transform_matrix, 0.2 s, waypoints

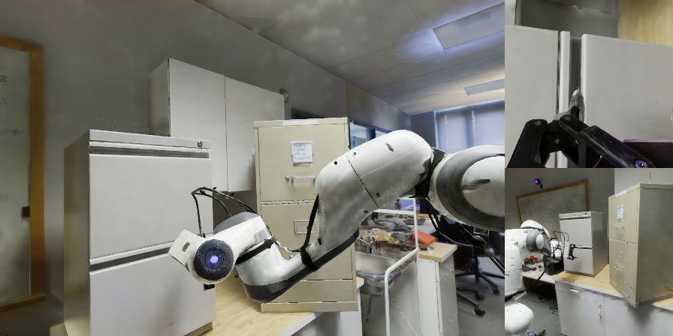R 739 177 297, 88 -36 -30, -33 -2 -94, 79. Camera 46 514 542, 79 -62 4, -61 -79 -4
matrix: -0.330 -0.328 0.885 0.739 -0.934 -0.020 -0.356 0.177 0.134 -0.944 -0.300 0.297; gripper: 0.079

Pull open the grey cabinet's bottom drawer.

matrix: -0.313 -0.310 0.898 0.749 -0.942 -0.022 -0.336 0.186 0.124 -0.951 -0.285 0.301
